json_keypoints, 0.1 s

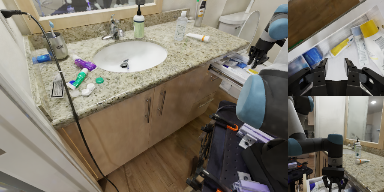R 591 -244 -62, 4 -5 -100, -100 -1 -4, 34. Camera -130 425 377, 70 -3 -71, -1 -100 3
{"arm": {"points": [587.0, -237.6, 57.5, 618.2, -243.9, -61.3, 564.3, -244.5, -63.2]}}

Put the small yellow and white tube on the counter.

{"arm": {"points": [590.2, -242.0, 62.5, 619.3, -260.0, -55.7, 570.4, -237.0, -58.8]}}
